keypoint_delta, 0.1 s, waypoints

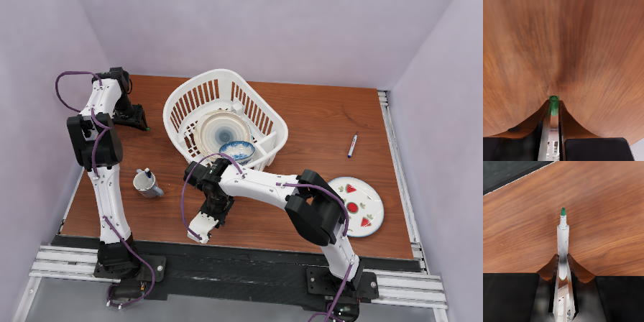R -52 857 302, -11 97 -19, -90 -2 43, 12. L -354 871 631, -6 100 5, 2 -5 100, 11. Camera 906, 1 87 49, 100 -1 0

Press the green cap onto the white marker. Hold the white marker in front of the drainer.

R508491505451492493476490489 L514461468509494520504498543
